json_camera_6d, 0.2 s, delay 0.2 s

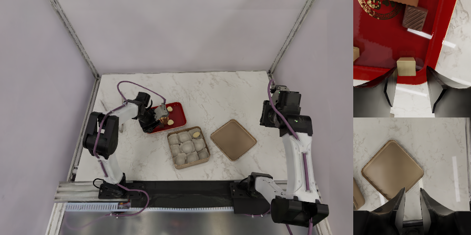R 375 8 822, 11 -19 97, 99 10 -10, 23. L -149 54 1070, 35 36 87, 37 79 -48, 45. Camera 974, -3 -51 -86
{"right": {"position": [0.375, 0.008, 0.822], "rotation": [0.077, -0.976, -0.202, 0.991, 0.098, -0.096], "gripper": 0.023}, "left": {"position": [-0.149, 0.054, 1.070], "rotation": [0.861, -0.488, -0.142, 0.371, 0.794, -0.481], "gripper": 0.045}}

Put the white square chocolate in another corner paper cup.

{"right": {"position": [0.375, 0.008, 0.822], "rotation": [0.076, -0.976, -0.203, 0.991, 0.097, -0.096], "gripper": 0.023}, "left": {"position": [-0.147, 0.047, 1.074], "rotation": [0.861, -0.488, -0.142, 0.371, 0.794, -0.481], "gripper": 0.038}}
